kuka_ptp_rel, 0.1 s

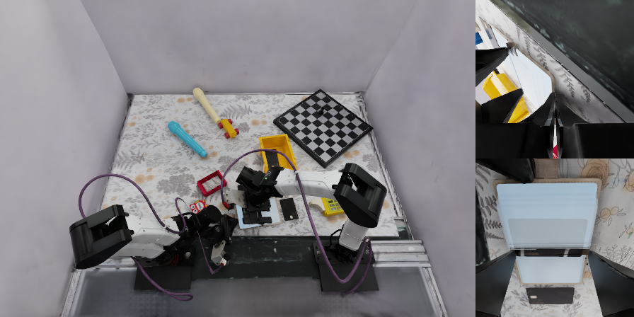R joints 60 100 61 -37 -11 -36, 153 -18 27, -4 28 -96, 99 13 0, 92. L joints -65 65 4 17 13 102, 111 63 11, 11 -73 -67, -9 66 -74, 0. Camera -195 54 953, 53 0 -85, -1 -100 -1

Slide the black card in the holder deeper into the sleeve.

R: GRIP(92.0)
